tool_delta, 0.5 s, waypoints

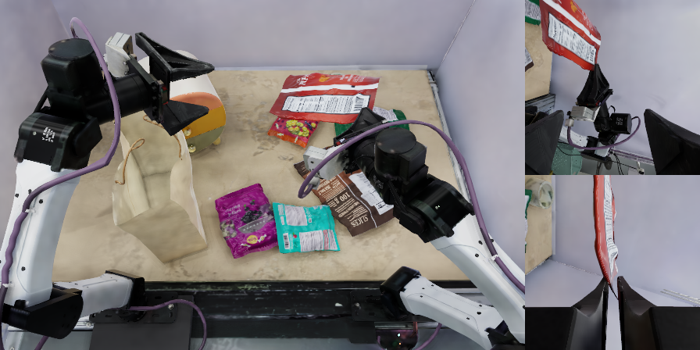R 190 599 460, -29 29 91, -23 -95 23, 9. L -105 491 437, 75 25 61, 20 -97 16, 84. Camera 972, 0 87 48, 100 0 0

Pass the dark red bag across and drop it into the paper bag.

R545592451468491516495 L504514497495504503501
